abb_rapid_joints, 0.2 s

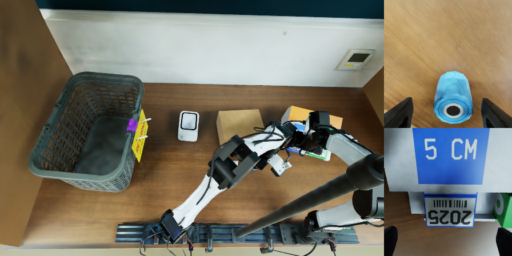R joints -4 89 53 -32 5 13, 344 -285 97, 39 -11 -92, -27 -96 0, 89. L joints -54 134 111 -65 -1 82, 280 -111 52, 2 -1 -100, -72 70 -2, 62. Camera -119 211 940, 54 -3 -84, 0 -100 4
T_ROB_R: MoveAbsJ [-3.8,88.8,53.1,-31.6,5.0,13.3], vmax, fine, tool0;
T_ROB_R: g_MoveTo 88.5;
T_ROB_L: MoveAbsJ [-53.7,133.6,110.6,-65.4,-0.8,82.3], vmax, fine, tool0;
T_ROB_L: g_MoveTo 61.6;

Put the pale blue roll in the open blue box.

T_ROB_R: g_MoveTo 88.9;
T_ROB_L: MoveAbsJ [-53.7,133.6,108.5,-64.7,-0.6,81.7], vmax, fine, tool0;
T_ROB_L: g_MoveTo 54.8;
